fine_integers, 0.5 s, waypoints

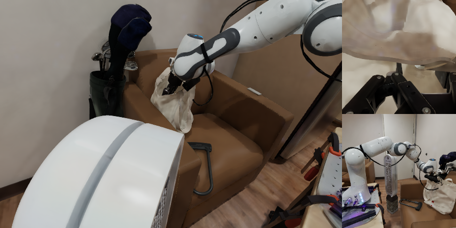R 809 98 6, 27 9 -96, -31 95 0, 51. Camera 268 662 483, 53 -61 -59, -70 -71 9
80908,9777,645,-4470,28160,718,5099

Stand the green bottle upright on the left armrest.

82910,11770,-4785,-4285,27979,964,5181
